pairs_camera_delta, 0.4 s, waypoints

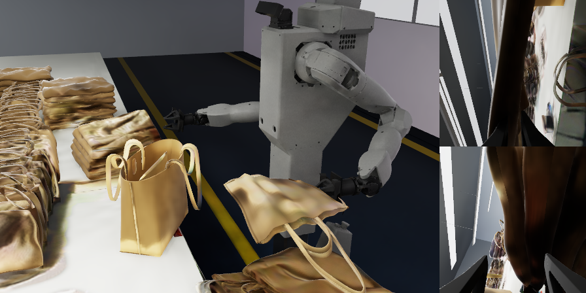R -276 -120 2456, -87 16 -47, -15 82 55, 54. L 306 152 1588, -95 11 -28, 2 95 30, 12. Camera 909, 0 -94 -34

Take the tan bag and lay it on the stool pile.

R: position x=-1 y=-4 z=+5 rotation rx=+0.6 ry=+0.5 rz=+0.1 grip=+1 | L: position x=+58 y=+110 z=+20 rotation rx=-0.6 ry=-0.9 rz=-3.8 grip=-12
